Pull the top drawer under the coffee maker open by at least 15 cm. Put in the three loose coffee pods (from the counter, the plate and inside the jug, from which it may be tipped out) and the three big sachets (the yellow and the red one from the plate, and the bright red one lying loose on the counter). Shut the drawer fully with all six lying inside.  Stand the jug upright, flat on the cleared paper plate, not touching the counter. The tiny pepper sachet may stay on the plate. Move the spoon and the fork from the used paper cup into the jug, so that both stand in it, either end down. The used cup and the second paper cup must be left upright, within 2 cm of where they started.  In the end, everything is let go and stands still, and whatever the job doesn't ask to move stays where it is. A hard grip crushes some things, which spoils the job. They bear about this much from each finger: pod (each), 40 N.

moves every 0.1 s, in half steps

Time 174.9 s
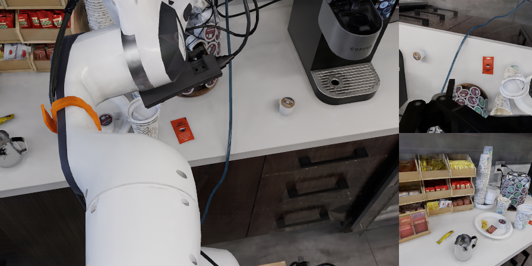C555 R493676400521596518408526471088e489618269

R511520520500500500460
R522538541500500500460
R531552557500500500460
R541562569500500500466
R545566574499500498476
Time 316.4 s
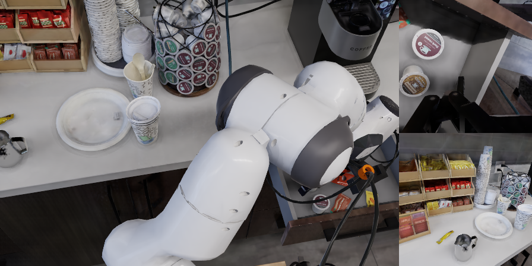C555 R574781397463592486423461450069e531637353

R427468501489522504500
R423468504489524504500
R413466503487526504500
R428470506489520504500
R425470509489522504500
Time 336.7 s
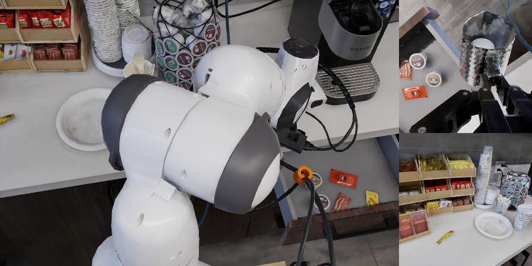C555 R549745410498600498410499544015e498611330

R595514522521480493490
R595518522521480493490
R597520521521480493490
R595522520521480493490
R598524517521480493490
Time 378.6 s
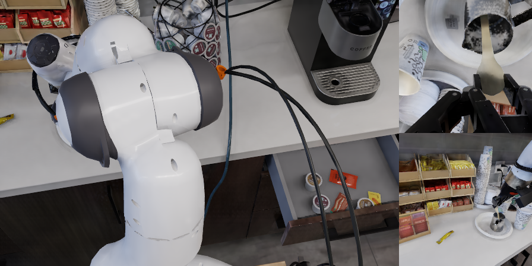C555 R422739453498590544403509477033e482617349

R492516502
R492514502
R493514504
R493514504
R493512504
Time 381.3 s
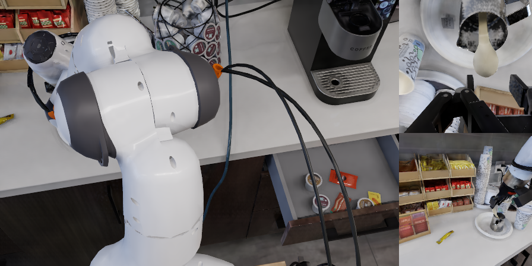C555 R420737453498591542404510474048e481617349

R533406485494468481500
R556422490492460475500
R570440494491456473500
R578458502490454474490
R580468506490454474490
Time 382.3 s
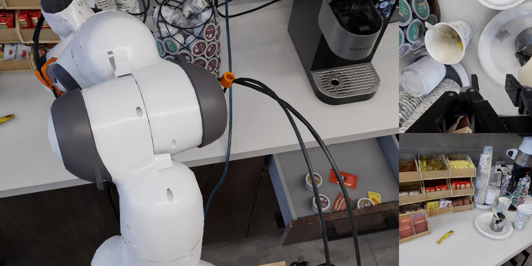C555 R441722457508594532439530427039e483613339

R567508531486454477500
R566514535487454479500
R568520541488452476500
R569524543488452476500
R569528543488452476500
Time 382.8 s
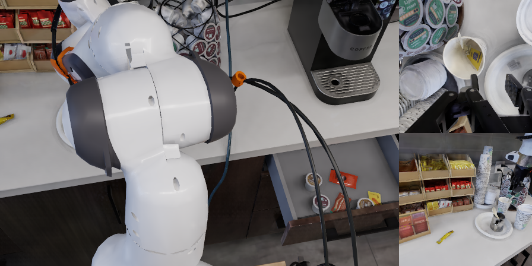C555 R453725462514595528468531411039e486615344

R562530543489456478500
R557528539489460480500
R545524534491466486500
R537522530494472489500
R531518526495478491500
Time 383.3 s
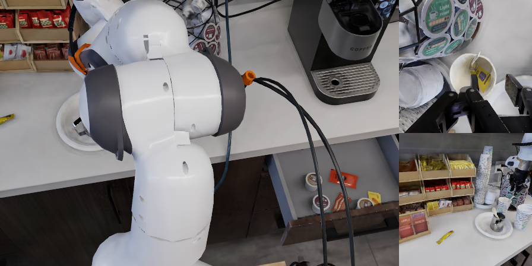C555 R461729466519595526492528404039e489618350

R528516522496484493500
R525514519496486495500
R523512518499488496500
R523512518499488496500
R523512518499488496500
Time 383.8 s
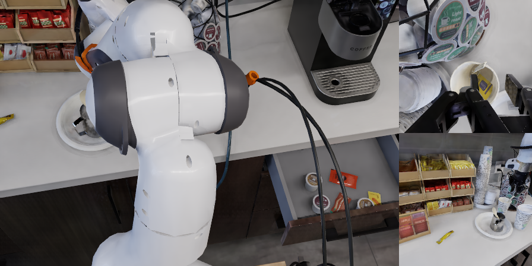C555 R465732468521594525501526403039e490619352

R520510517499490496500
R515508514499494498500
R512506511
R509502510
R509502508
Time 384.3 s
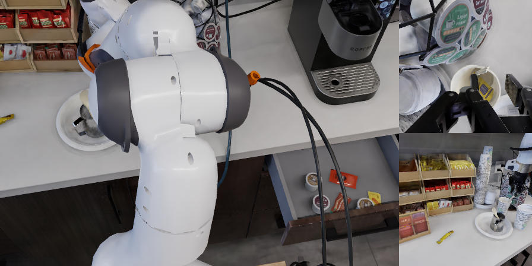C555 R466733469522594525504525403039e491620353

R509500508
R506502506
R506502504
R501502504
hold
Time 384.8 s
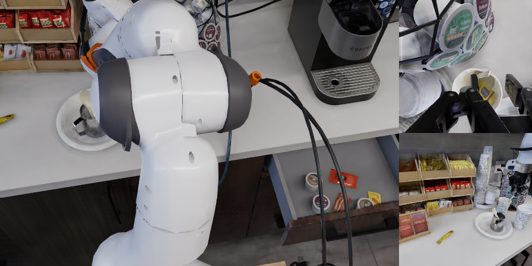C555 R467733470522594525504525403039e491620354

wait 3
R497510497504510507500
R494520496511520513500
R497532499514530518500
R502542499516536522500
R505546503512530519500
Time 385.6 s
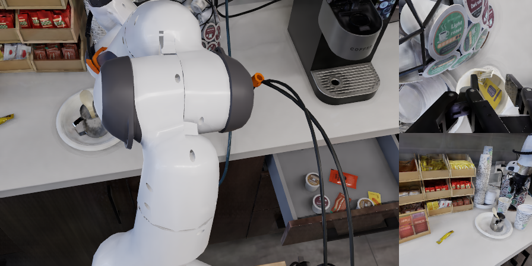C555 R467736471518594528491530405039e492621355

R504546505509524514500
R502542506507514508500
R499538504504510505500
R495526504503506503462
R492514502503506503462
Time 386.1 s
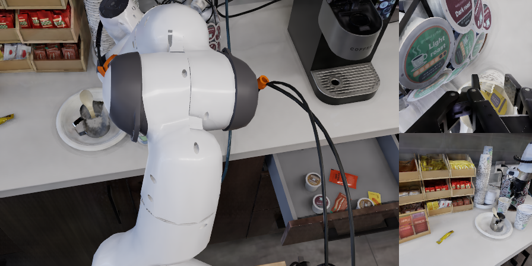C555 R469744472516595529483531406032e494624358

R490504503505504503464
R491500505504504501474
R492498502504504501483
R492500502503504501493
R494500500
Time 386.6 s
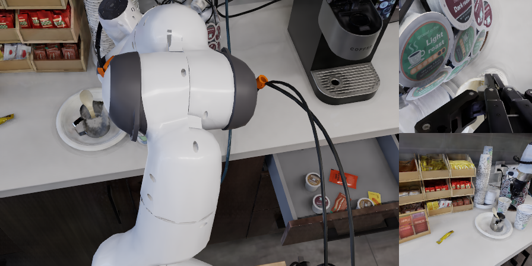C555 R468744472515594530482532407004e494624358

hold
hold
hold
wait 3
R505478496
R508458493
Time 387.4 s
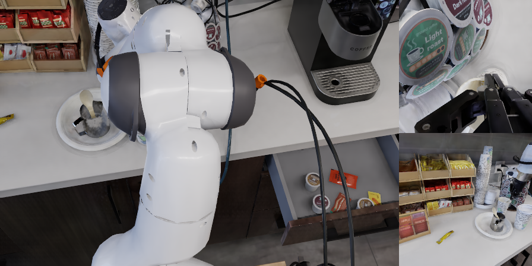C555 R468743473515594530481533407004e493624358

R513432489
R516414484
R523382474
R528360462
R528342451494498496497
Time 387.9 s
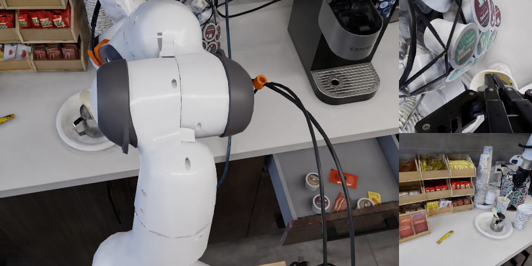C555 R469726474514594532479535408004e491618350

R528336443494498496497
R503362430489508493497
R481390420485520492497
R452430417481532493497
R435456422482540495497
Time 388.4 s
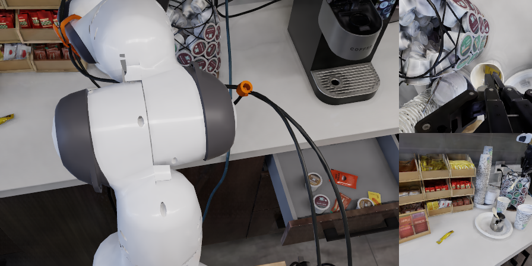C555 R467702465520594527471532410004e484611335

R422480428480546498497
R420494433480548498497
R420504440480550496497
R420512448480550496497
R420522454480550496497
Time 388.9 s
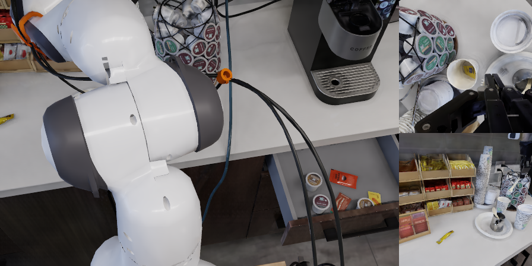C555 R452701452528595512445526421004e481612337

R419528459480550498497
R420532461480550498497
R423532464480546498497
R443524474482534497497
R451520478484530497497
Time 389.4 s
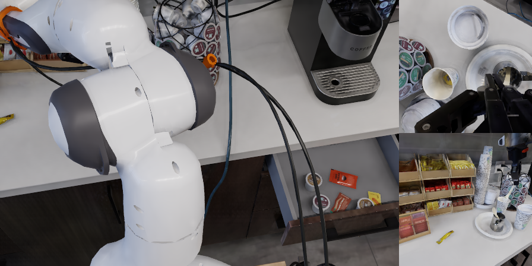C555 R438706445530595496425521437004e479617347

R460516481484526497497
R464514480487524498497
R469512481487522498497
R476510483489518497497
R480506483489514499497
